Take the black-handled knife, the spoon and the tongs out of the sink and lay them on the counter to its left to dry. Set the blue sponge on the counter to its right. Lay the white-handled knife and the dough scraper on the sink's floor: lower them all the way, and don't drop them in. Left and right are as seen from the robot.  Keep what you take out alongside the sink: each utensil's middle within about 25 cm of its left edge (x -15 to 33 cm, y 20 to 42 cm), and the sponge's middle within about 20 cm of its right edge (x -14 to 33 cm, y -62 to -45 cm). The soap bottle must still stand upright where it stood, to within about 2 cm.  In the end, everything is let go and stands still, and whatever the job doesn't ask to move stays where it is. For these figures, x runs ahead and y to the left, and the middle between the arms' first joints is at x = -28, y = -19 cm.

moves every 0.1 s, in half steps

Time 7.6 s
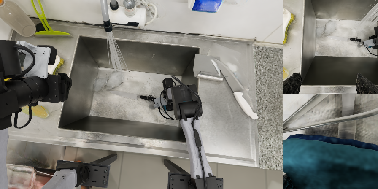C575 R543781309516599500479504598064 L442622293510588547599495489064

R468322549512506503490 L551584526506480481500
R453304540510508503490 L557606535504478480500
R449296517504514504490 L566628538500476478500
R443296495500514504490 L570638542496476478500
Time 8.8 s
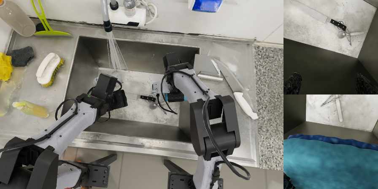C575 R536700304516599500495500600064 L476694295523594526594472520064

R536326410496518502490 L593628530492474481500
R560342404498518502490 L595630523490474483500
R593372401498518500490 L599626523487472485500
R616394403500516500490 L604618535489472487500
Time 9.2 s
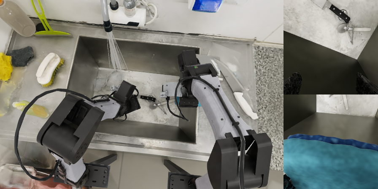C575 R546678294515599501505499600064 L489719294523596517590472533064

R632426406504512500490 L610612540489472489500
R636446411506506497490 L607616532485472491500
R628478428508504495490 L601622523481474494500
R615504445512502495490 L594626516480474496500
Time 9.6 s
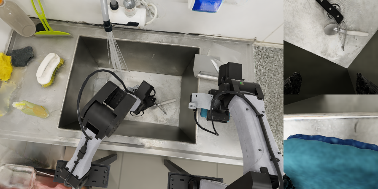C575 R568674279515599498516500599064 L506738300524596513585472544064

R577542467508500495490 L587630510480476498500
R549566487506498497490 L585632502478480500500
R523558506508496497490 L572626495478484500500
R511552513508496497490 L557622489478488502500
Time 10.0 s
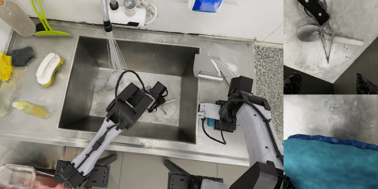C575 R576685273514599494517504599064 L522758306527596512580471552064

R507534513510498497490 L535608483480490504500
R505520514510500497490 L524600480482494506500
R505512512508500497490 L512580477484498505500
R503510510506500497490 L510566477488500503500
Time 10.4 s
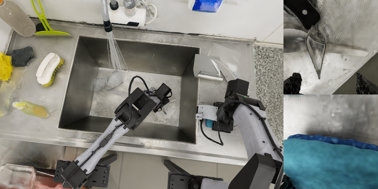C575 R576689273514599494516503599064 L529771308528595512578471555064

R503504508506500497490 L499544472488500505500
R503502508506500497490 L493530470488500505500
R503500508506500497490 L489522471488502505500
R503500508506500497490 L487520473488502505500
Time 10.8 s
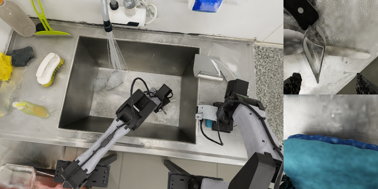C575 R576690273514599494516503599064 L530774308528595512578471556064

R503500508506500497490 L487520473488502505500
R503500508506500497490 L487520471488502505500
R503500508506500497490 L487520473488502505500
R503500506 L490514479490502505500
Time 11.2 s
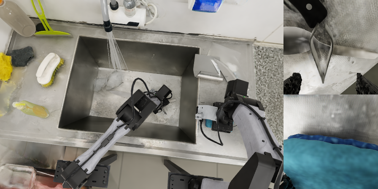C575 R576690273515599495516503599064 L529776306526596508578474556064

R503500506 L495506488
R503498506
R503498506 L504496502
R503498506 L504496504
